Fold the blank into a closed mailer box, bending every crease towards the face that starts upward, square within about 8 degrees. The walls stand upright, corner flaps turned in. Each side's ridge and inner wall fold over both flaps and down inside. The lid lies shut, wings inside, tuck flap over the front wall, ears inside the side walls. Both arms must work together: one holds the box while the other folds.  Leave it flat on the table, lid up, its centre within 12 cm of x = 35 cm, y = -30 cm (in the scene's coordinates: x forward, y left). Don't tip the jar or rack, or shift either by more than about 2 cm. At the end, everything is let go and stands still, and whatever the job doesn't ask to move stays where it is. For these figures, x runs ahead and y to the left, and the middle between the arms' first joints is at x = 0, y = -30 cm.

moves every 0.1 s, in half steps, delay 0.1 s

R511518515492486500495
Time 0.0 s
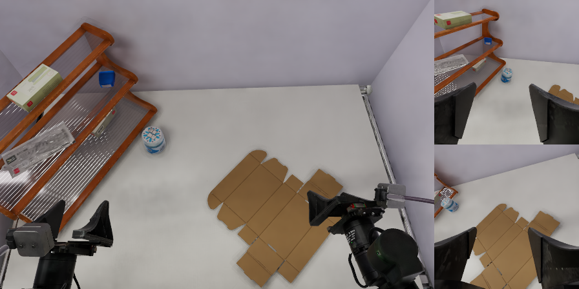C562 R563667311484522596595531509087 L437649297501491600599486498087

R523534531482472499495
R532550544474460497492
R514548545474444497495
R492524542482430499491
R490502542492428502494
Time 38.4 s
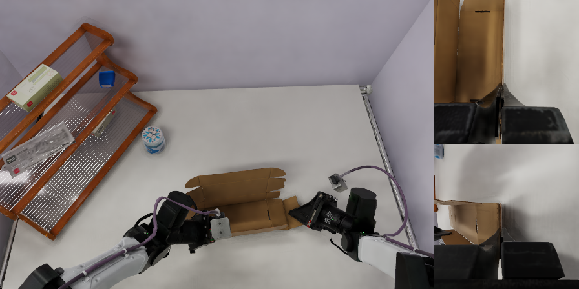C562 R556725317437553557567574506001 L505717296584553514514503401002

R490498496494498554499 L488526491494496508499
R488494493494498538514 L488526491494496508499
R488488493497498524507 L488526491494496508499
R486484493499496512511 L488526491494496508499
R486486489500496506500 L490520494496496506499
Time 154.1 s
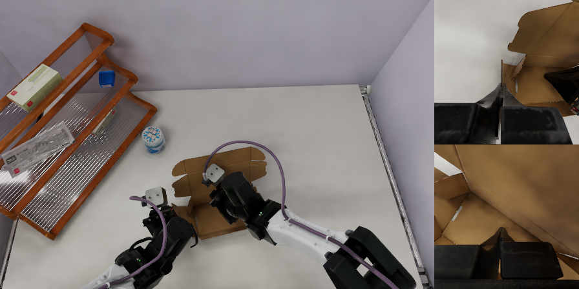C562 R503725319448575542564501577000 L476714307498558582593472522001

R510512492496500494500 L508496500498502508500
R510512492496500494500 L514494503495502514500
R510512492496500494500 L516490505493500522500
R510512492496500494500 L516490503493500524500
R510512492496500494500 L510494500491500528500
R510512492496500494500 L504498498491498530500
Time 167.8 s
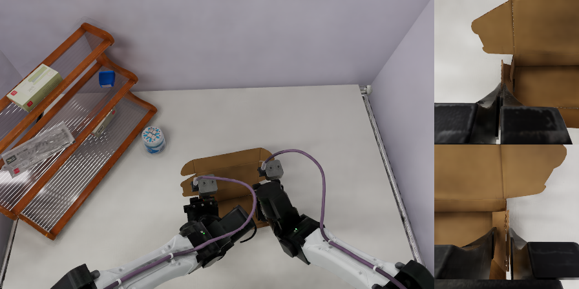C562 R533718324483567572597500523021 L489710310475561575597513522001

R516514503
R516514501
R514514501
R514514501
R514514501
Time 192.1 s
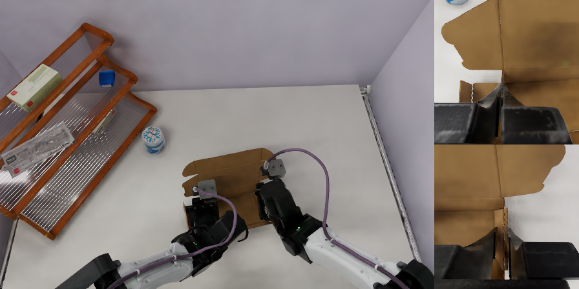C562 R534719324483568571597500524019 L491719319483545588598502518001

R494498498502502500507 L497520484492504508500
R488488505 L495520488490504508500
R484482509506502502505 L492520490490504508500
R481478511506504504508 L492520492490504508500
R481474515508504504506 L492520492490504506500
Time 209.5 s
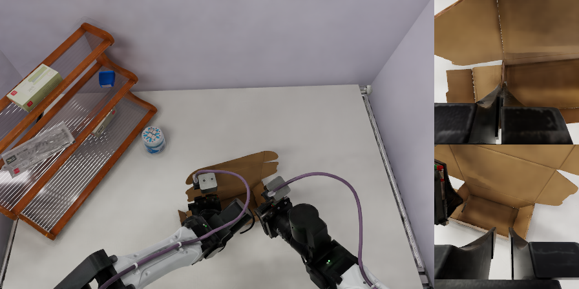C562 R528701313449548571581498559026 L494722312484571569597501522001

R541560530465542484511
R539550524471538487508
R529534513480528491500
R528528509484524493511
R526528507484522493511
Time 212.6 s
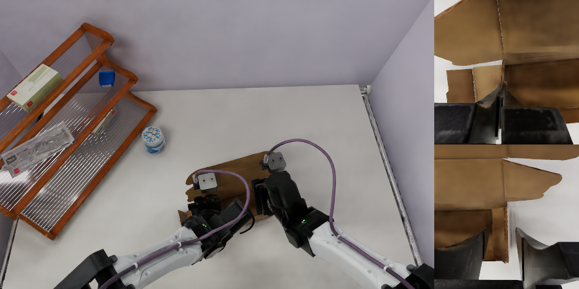C562 R534715326478569569595500530046 L494722312484571569597501522001

R488518503504494502500
R494510502504494502484
R498504504504494502484
R502500504504494502477
R506502502502492502487
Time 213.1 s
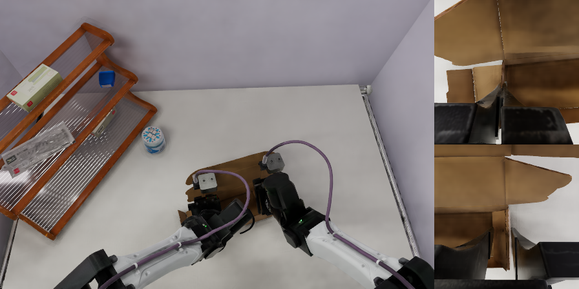C562 R534717327478568570595500530031 L494722312484571569597501522001

R510504502502492502482
R510504500502492502489
R502502498504492502493
R496500498504492502500
R494498498504492502500
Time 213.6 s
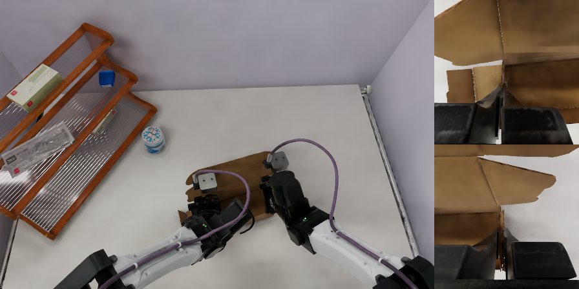C562 R537718328478569569595501530009 L494722312484571569597501522001

R494498498504492502500
R494498496504492502500
R494498496504492502500
R494498496502494500500
R496498498
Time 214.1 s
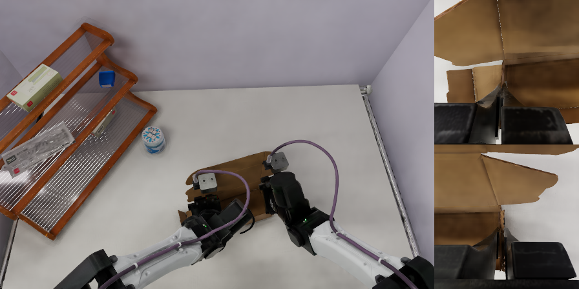C562 R536718328477568570595500531009 L494722312484571569597501522001

R496498498
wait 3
R500502500
R500506502
R500508502
R500512504
R498512504
R498512502
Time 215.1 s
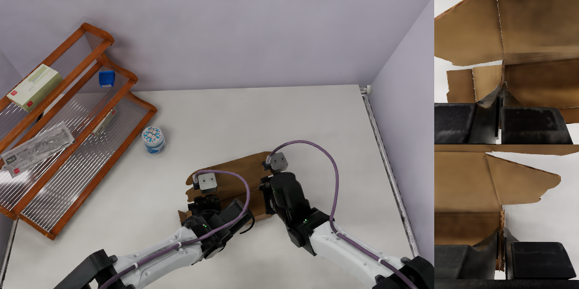C562 R536718328476567570595500533009 L494722312484571569597501522001

R498512502
R498512502
R498512502
R498512502
R500512502
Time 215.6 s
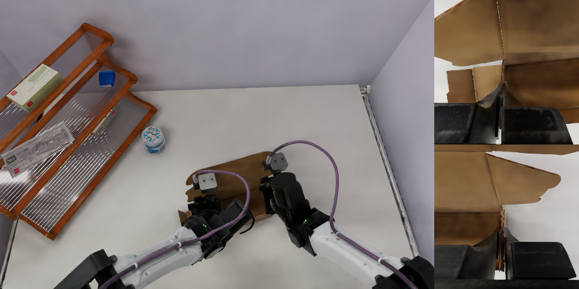C562 R536718328476567570594500533009 L494722312484571569598501522001

R500512502
R500512500
R500512500
R500510500
R502510498
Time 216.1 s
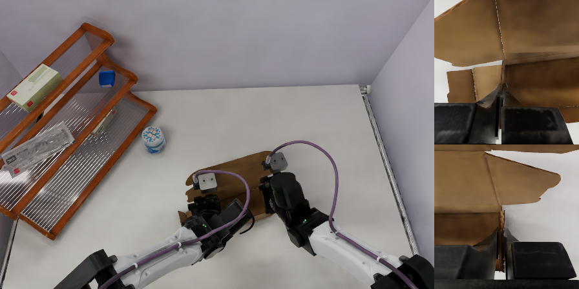C562 R536718329476567571594500533009 L494722312484571569598501522001

R502510498
R502508498
R502508496 L500504498
R502508496 L502508496
R502508496 L502512496
R502508496 L500516496
R502506496 L500514498
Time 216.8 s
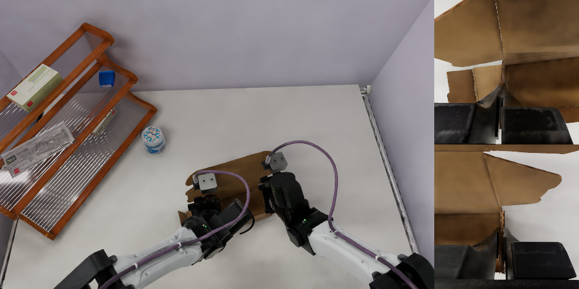C562 R536719329476566571594500533009 L494722312484570569598501522001

R502506496 L500514496
R502506496 L502514496
R502506496 L502514496
R502504496 L500514496
R502506496 L500514496
R502504496 L500514496
R502504496 L502514496
R502504496 L502514496
R502504496 L502514496
R502504496 L502514496
R502504496 L502514496
R502504496 L502514496
R502504496 L502514496
R502504496 L502514496
R502504496 L502514496
R502504496 L502514496
R502504496 L502514496
R502504496 L502514496
R502504496 L502514496
R502504496 L502514496
R502502496 L502514496
R502504496 L502514496
R502502496 L502514496
R502502496 L502514496
R502502496 L502514496
R502502496 L502514496
R502502496498500500491 L500504498
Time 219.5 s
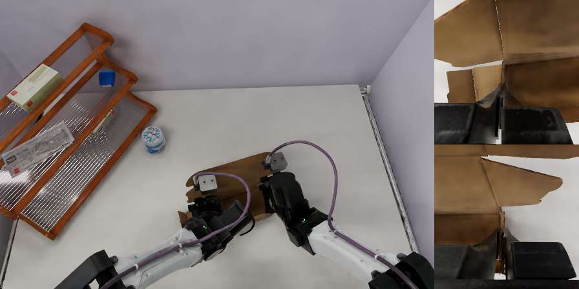C562 R536719329476567571595500533009 L494722312483570570598501522001

R500502496498500500491 L500496498
R502502496498500500492 L500496498498500500514
R502502496498500500492 L500496498498500500507
R502502496498500500492 L502496500498500500505
R500502496 L523482521509498488500
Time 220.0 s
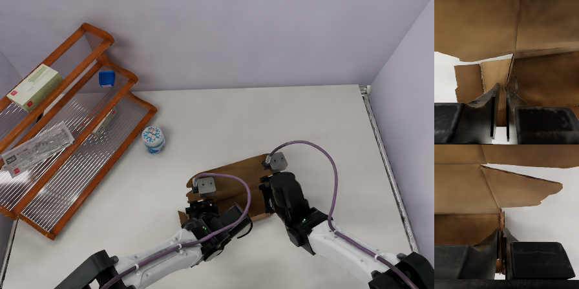C562 R536719329476567571595500532008 L491724309480572566597508521011

R500502496 L535474532515498483500
R500502496 L536472536517496481500
R500502496 L536472534517496483500
R502502496 L533474532515496485508
R500504496 L527478527513498487508
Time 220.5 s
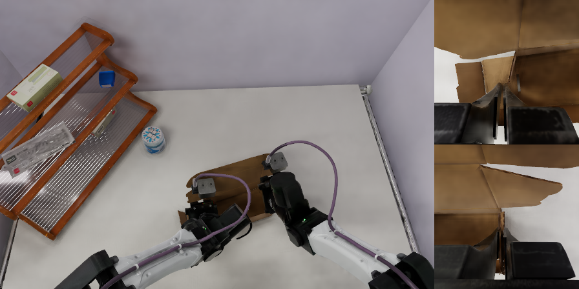C562 R536719329476567571595500532008 L491724308480573565598508520006

R500502496 L517486519508498490506
R500502496 L504494508504498496500
R500502496 L498498504
R500502496 L496498502
R500502496 L496498502
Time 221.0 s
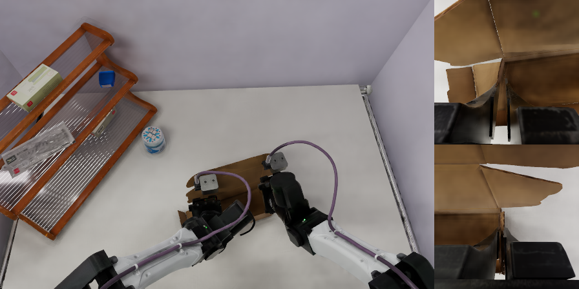C562 R536719329476567571595500532008 L494722311484571568598503520013

R502502496 L496498502
R500502496 L501482486
R500502496 L503464472
R500502496 L506448458
R502502496 L506436446
R500502496 L502442450504516500500
R500502496 L492456458506530502500
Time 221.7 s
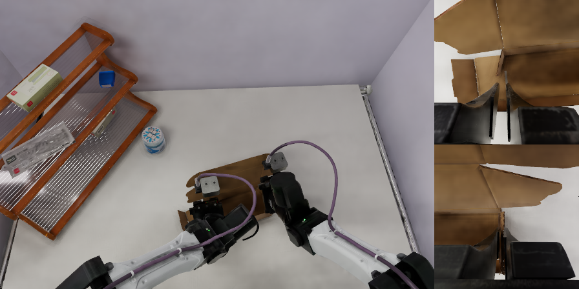C562 R536719329476567571595500532008 L496717307484571568598501521013

R500502496 L480474465508542504500
R500502496 L478492465506550508500
R500502496 L489498467506558506500
R500502496 L501496472506562504500
R500502496 L505494472506564502495
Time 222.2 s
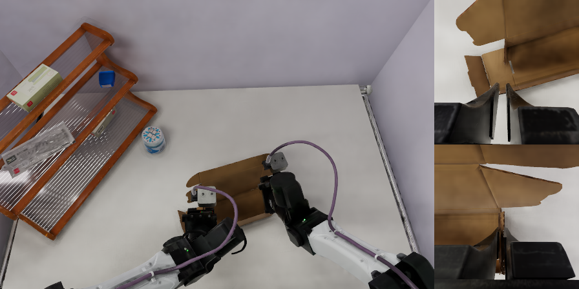C562 R536719329476567571595500532008 L492712302498567574600502501013

R500502498 L507492474508564500495
R500502496 L507492472508564500500
R500502498 L507494470508566500500
R500502496 L509496472508564500500
R500502496 L511496472506562500500
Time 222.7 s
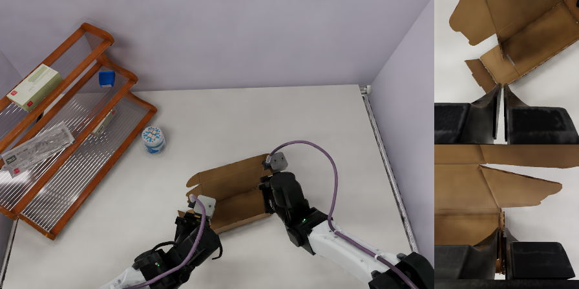C562 R536719329476567571595500532008 L490710299521564574596503471006

R500502498 L513500473506554500500
R500502496 L513500471506554500494
R502502496 L511502468506554500494
R502502496 L507502470506550500500
R500502496 L511502474504540498500
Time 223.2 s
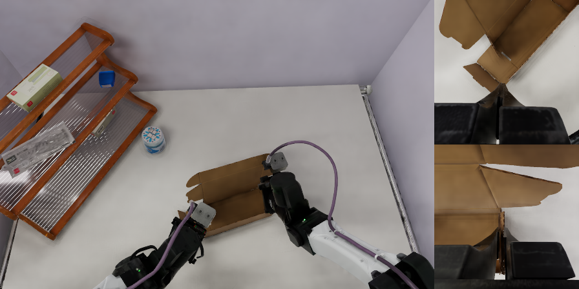C562 R536719329476567571595500532008 L489709297538561569586505449000

R500502498 L515504477502530498500
R500502498 L515508479500522498500
R500502498 L511508480500518500500
R500502496 L509508482500516500500
R500502496 L509508482500514498500
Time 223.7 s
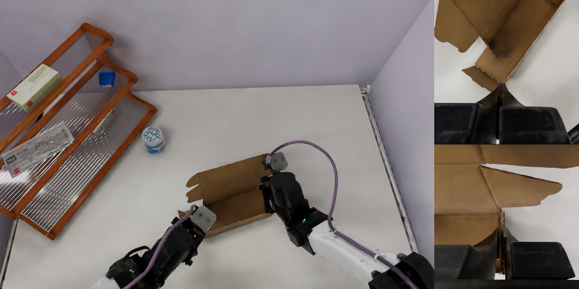C562 R536719329476567571595500532008 L489708296544561566581505442000

R500502498 L509508484500512498500
R500502498 L506502490500508498500
R500502498 L508498494
R502502496 L506496498
R502502498
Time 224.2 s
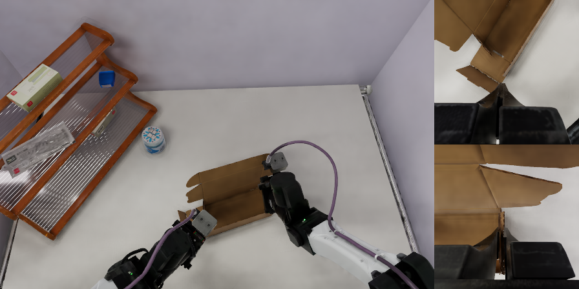C562 R536719329476567571595500532008 L490709294548561564577505437000

R500502498
hold
R500502498 L510514498502496498500
L520528495502492496500
R500502496 L528542493504488494500
R500502496 L528554497502482494500
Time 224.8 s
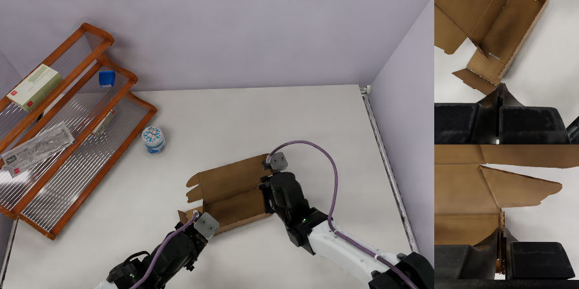C562 R536719329476567571595500532008 L493710293550558564576505435000

R500502496 L518560511504478494500
R502502496 L511558525506474492500
R500502498 L496538540506478492500
R500502498 L486518547504482492500
R500502496 L486498551504486492500
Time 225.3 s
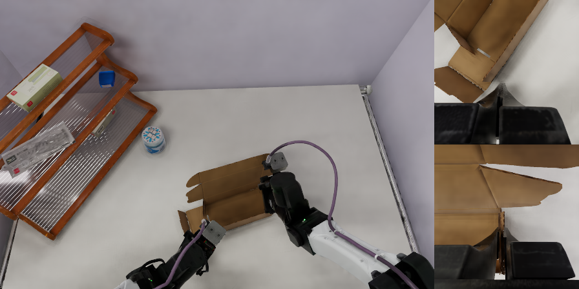C562 R536719329476567571595500532008 L496721292547558566579505439000

R500502498 L488498553504490494500
L498506546500502500500
L508508542500514502500
L520502541500522502500
R500502496 L532492540502526500500
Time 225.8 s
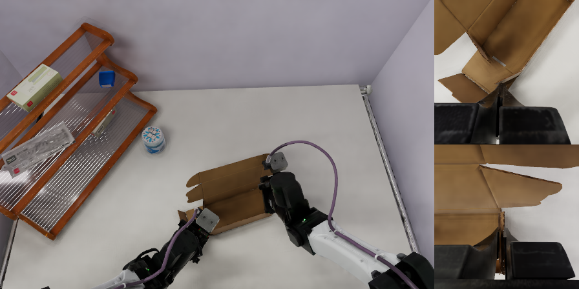C562 R536719329476567571595500532008 L493722300546556569582504442000

R500502496 L533490530502524498500
R500502496 L529494521502526498500
R500502498 L525498517502526500500
R500502498 L523498519500528500500
R500502498 L527496519502530500500
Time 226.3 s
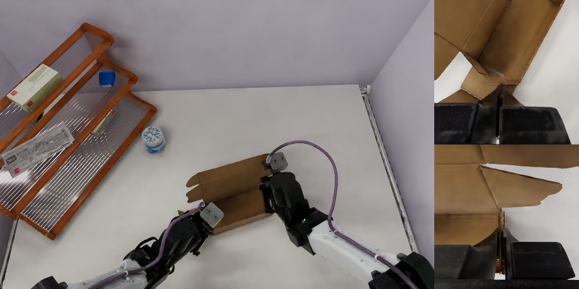C562 R536719329476567571595500532008 L496722304555556562573504431000

L527496517500536500500
R500502498 L529500513500540502500
R500502498 L528502509498540502500
R500502496 L520506503498530502500
R500502498 L512510499496520502500
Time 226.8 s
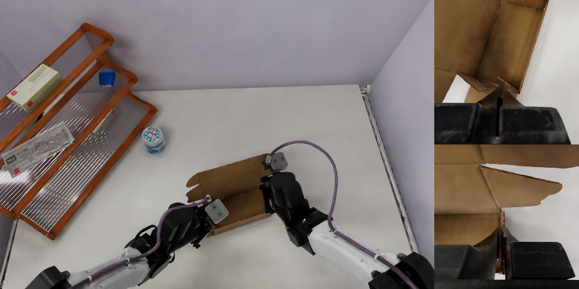C562 R536719329476567571595500532008 L500720307566554553560505420000

L508512496494510504500
R502502498 L504512500494506504500
R500502496 L502512502494504504500
R500502498 L504510504494502502500
R500502498 L502508504
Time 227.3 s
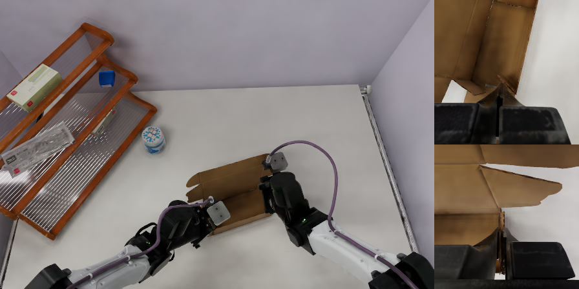C562 R536719329476567571595500532008 L501720306570554547553505415000

R500502496 L500504504
hold
R500502498
hold
R500502498
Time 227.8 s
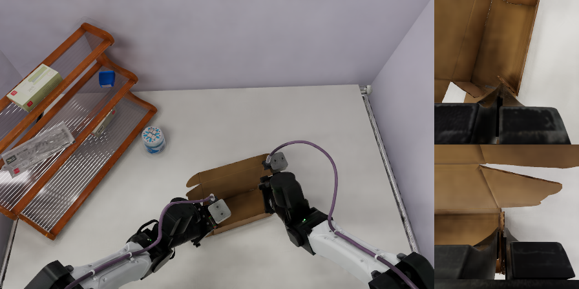C562 R536719329476567571595500532008 L501721306569556546553504415000

R500502498
L494500502500494500500
L488498501500488500500
L482496501500482500500
L476494501500476500500
R500502496 L472494497500476500500
R500502496 L470494491500478498500
L473494487502480498500
L473494487502482498500
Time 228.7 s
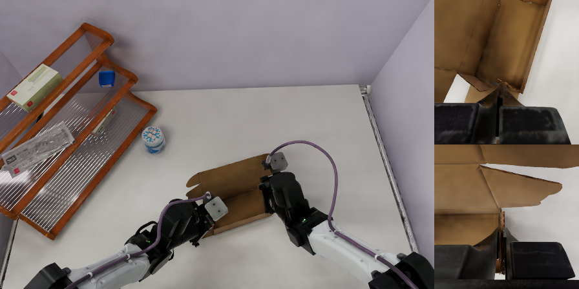C562 R536719329476567571595500532008 L498721307565557551560502420000

R500502498 L475492487504482498500
R500502498 L478490489504484498500
R500502498 L484488491506488498500
R500502498 L490490494506490498500
R500502498 L490492494504492498500
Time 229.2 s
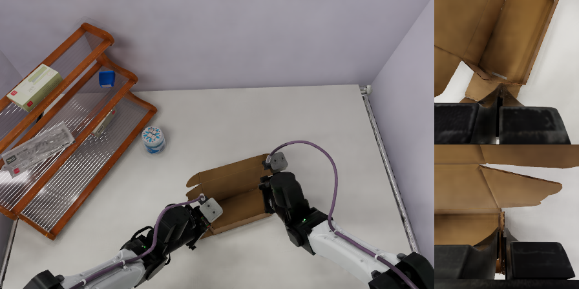C562 R536719329476567571595500532008 L495721306561557554565502424000

L492494494504494498500
R502502498 L492492494504494498500
R500502498 L494492496504496498500
L498492498
L500494502
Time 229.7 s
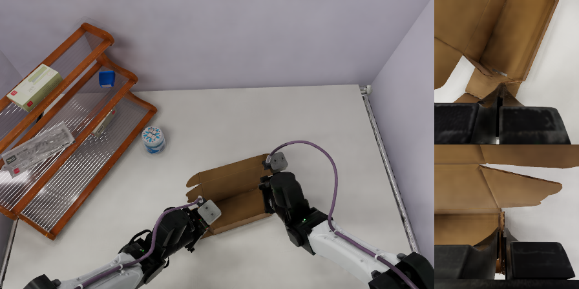C562 R536719329476567571595500532008 L494721305560557556567503426000

R500502498
R500502498
hold
R500502498
R500502496 L512498503500506500500
R500502498 L524494507500510498500
R500502498 L530494507500520498500
R500502498 L534494510500530500500
R500502498 L536496512500538500500
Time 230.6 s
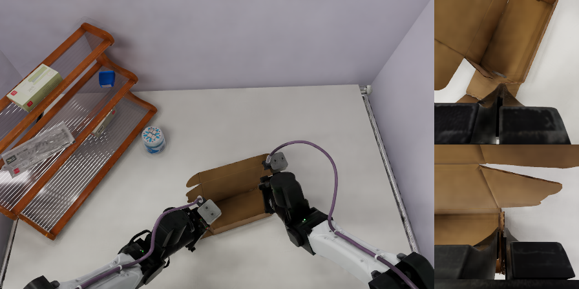C562 R536719329476567571595500532008 L496720305562555556566503425000

L534502508500542502500
R500502498 L526508503498542504500
R500502498 L526510499498544504500
R500502496 L526508495498544504500
R500502498 L524508495498546504500
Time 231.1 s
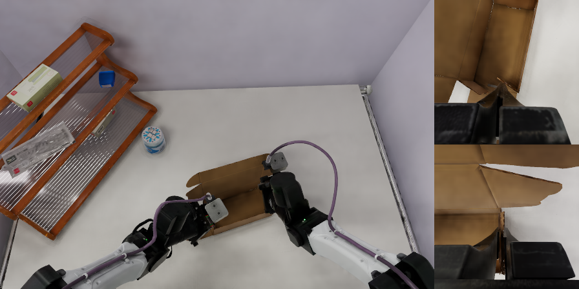C562 R536719329476567571595500532008 L501719307572554544550503413000

R500502498 L524508491498548504500
L525510489498552504500
L521510487496548504500
L513512487496536504500
L507512486494524502500
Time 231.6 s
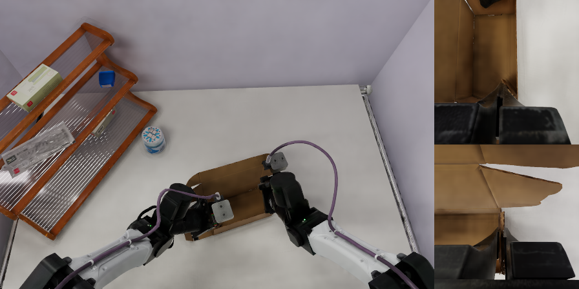C562 R536719329476567571595500532008 L505718307579554527529506405000

L503512488494516502500
R500502496 L502510492494512502500
R500502498 L502510494494510502500
L502508498494508502500
R500502498 L502506498496506500500
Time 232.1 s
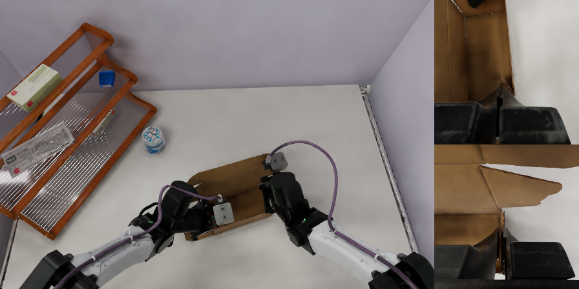C562 R536719329476567571595500532008 L505719305581555521522504403000

R500502498 L500502500
R502502498 L500500498
R500502498
R500502498
R500502498
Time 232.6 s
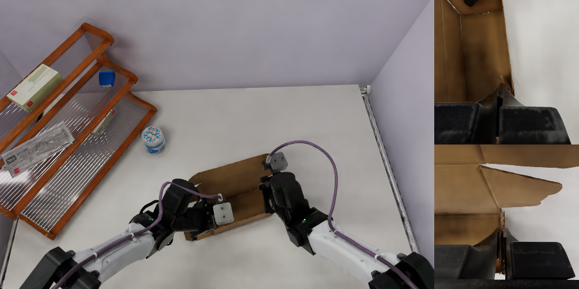C562 R536719329476567571595500532008 L505720305581556518520503402000

hold
L496500506500488500500
L492500510500478500500
L485502511500468500500
L479506513500460500500
L473504511500456500500
L473492511504456500500
L473480511506456498500
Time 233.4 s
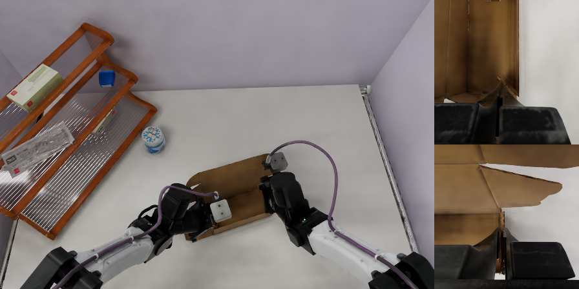C562 R536719329476567571595500532008 L502723306577558526532500405000

L473476511508456496500
R500502498 L472480507508458496500
R500502498 L472486503506462496500
L474488501506466496500
L476486501506470496500
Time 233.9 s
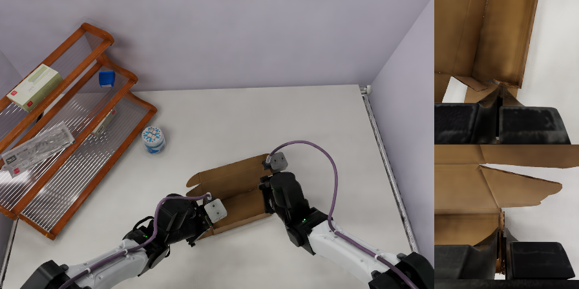C562 R536719329476567571595500532008 L498722306570558542551501414000

L476484499506470496500
L476484499506472496500
L480484499506476496500
L484486501506480496500
L490488504506484496500
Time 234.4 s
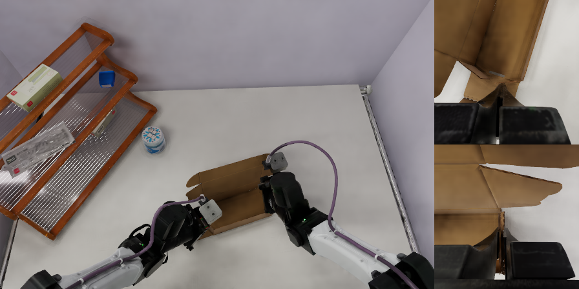C562 R536719329476567571595500532008 L495722304565558549559501420000

L492490504506488496500
L492490502508490496500
L492490502508490498500
R502502498 L494490502506492498500
R500502498 L498488506504494498500
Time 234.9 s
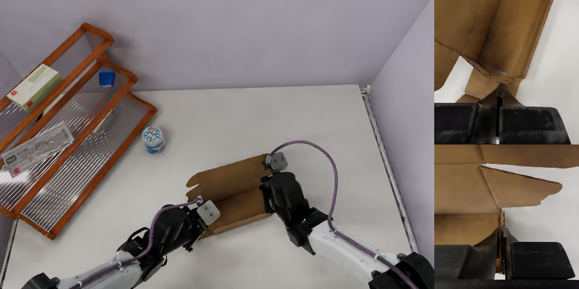C562 R536719329476567571595500532008 L494721304563557553563502422000

L500492506
R500502496
hold
hold
hold
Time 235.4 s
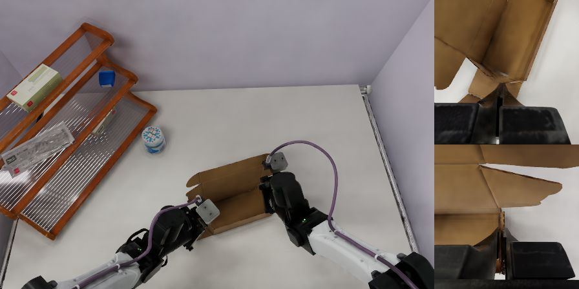C562 R536719329476567571595500532008 L494720305562556555565503424000

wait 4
L490490490500494500500
L481480479498486500500
L471470471498478500500
L464468466496472502500
L461482476490464500514
L459498482484458495506
L457510488480454493507
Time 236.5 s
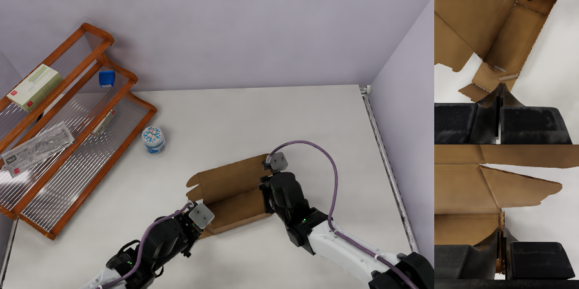C562 R536719329476567571595500532008 L492711301558551563573501432005

L456514490478452491500
L458506492481452487505
L462500494483450485500
L460500492483450485505
L462502492483450487500
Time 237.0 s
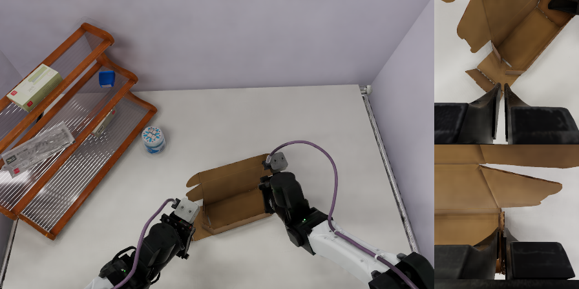C562 R536719329476567571595500532008 L487709300545553572588489453008

L460504492483450487506
L460502494485450487500
L464506500489446485506
L468508509493444484500
L469514513495442482506
